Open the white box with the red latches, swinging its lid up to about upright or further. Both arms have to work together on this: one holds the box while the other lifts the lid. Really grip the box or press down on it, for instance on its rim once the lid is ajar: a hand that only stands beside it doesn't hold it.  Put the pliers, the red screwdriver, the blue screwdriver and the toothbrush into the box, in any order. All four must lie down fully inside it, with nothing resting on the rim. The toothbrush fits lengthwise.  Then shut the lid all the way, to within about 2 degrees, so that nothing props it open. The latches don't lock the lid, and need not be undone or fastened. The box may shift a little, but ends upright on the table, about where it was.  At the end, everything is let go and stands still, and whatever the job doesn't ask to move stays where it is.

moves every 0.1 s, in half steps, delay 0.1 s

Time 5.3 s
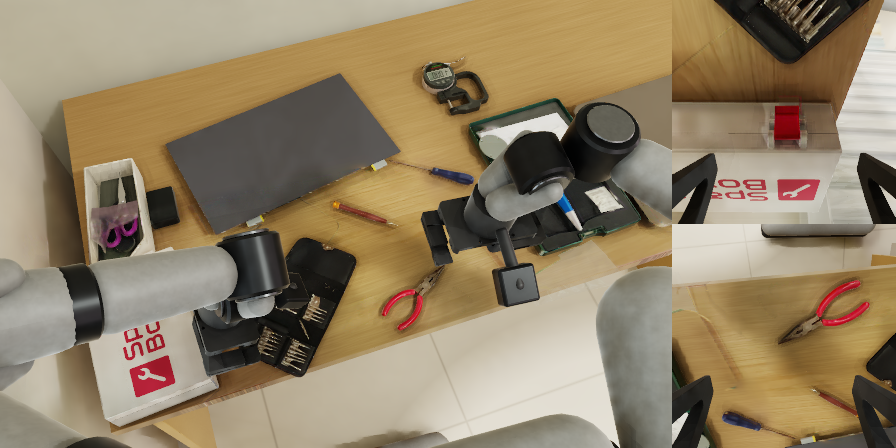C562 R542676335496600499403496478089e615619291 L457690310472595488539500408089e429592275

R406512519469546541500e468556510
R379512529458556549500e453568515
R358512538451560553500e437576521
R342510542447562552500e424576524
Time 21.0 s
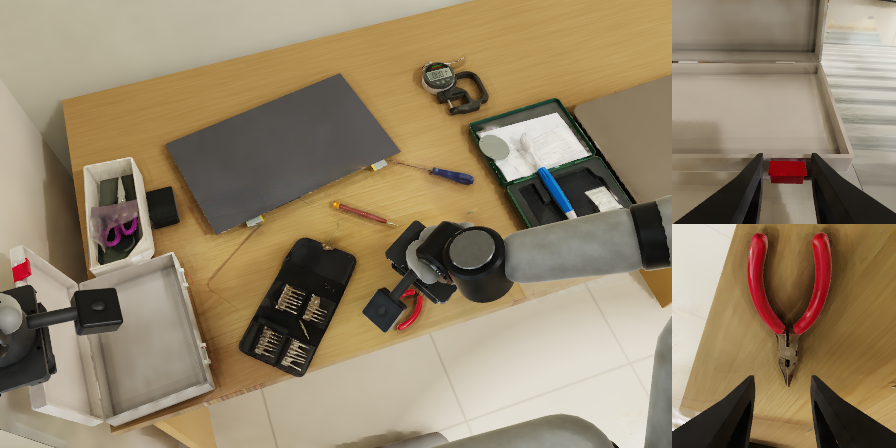C562 R533699335516598514428502569035e597603309 L416663294490599496537500407030e428563222

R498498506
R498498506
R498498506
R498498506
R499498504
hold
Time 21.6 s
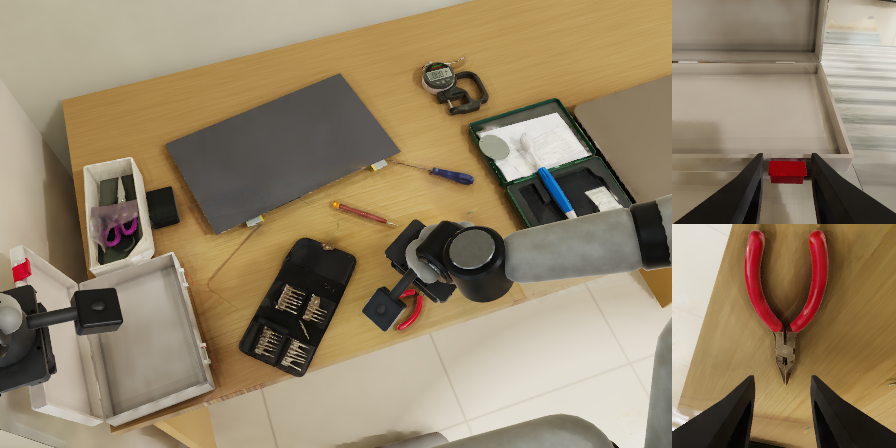C562 R533699336516598515427501569035e597603309 L416663294490599496537500407030e428563222

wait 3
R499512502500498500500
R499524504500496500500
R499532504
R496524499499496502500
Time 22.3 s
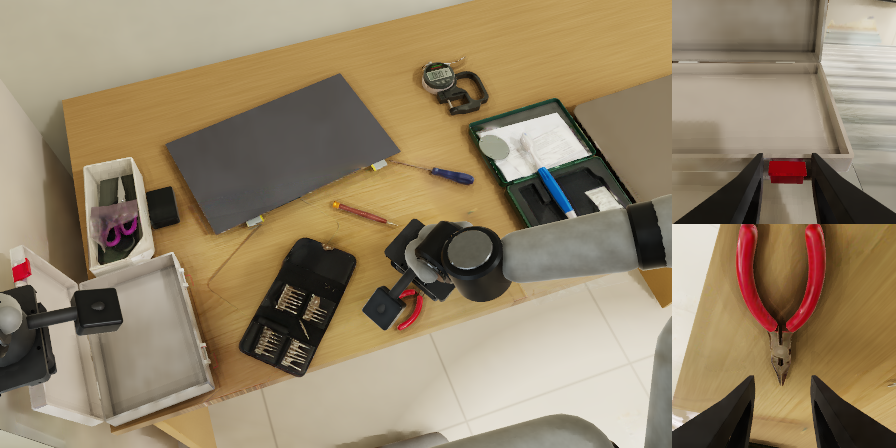C562 R533702337516597516427501568035e596604309 L416663294490599496537500407030e428563222

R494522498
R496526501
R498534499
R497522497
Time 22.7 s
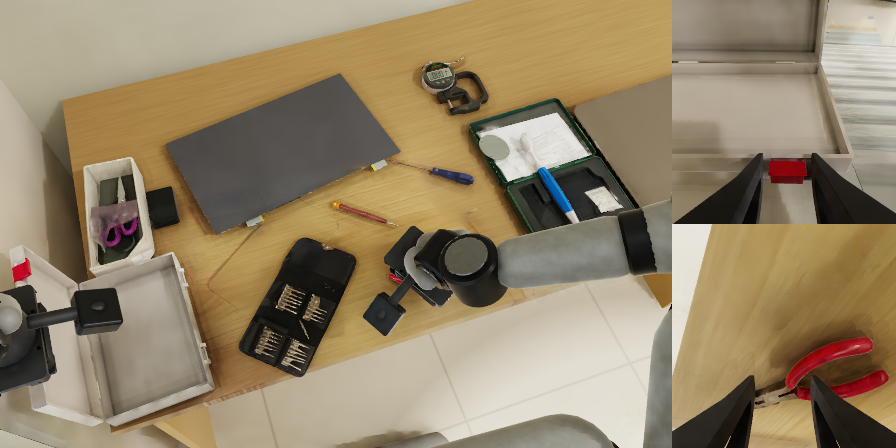C562 R533706337516597517426501567035e595607309 L416663294490599496537500407030e428563222

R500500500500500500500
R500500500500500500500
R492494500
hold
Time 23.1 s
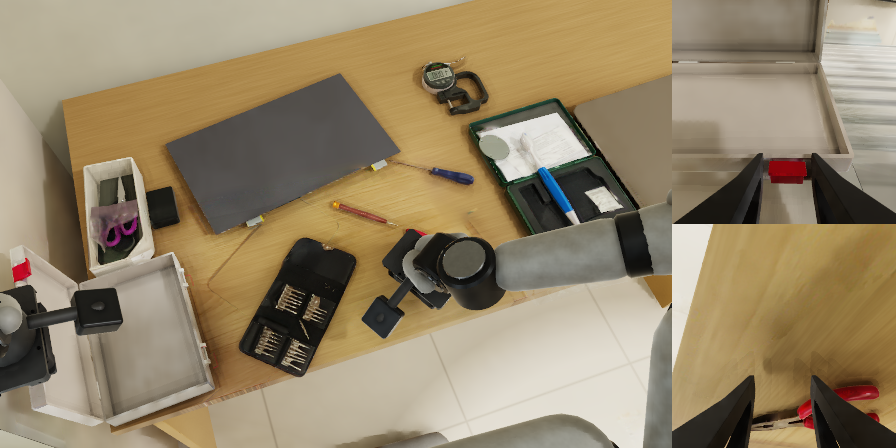C562 R533706337515597517425500567035e595607309 L416663294490599496537500407030e428563222

hold
R504480507500494500500
R511462513498488499500
R514452516498486499500
R518454517496488499500
